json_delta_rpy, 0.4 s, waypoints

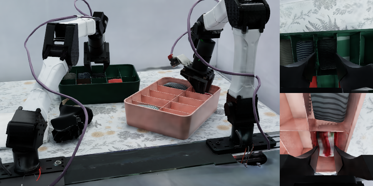R 284 -294 58, 14 17 -98, 72 -70 -1, 37. L 573 49 86, 66 -9 -75, -14 -99 -1, 49. Camera -862 207 539, 91 -21 -36, -23 -97 0

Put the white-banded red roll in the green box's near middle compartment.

{"right": {"position": {"x": -3.4, "y": -0.7, "z": 0.5}, "rotation": {"roll": -0.1, "pitch": 0.3, "yaw": -0.5}, "grip": 0.38}, "left": {"position": {"x": -1.7, "y": -0.7, "z": 17.6}, "rotation": {"roll": -0.7, "pitch": -1.3, "yaw": 0.0}, "grip": 0.54}}
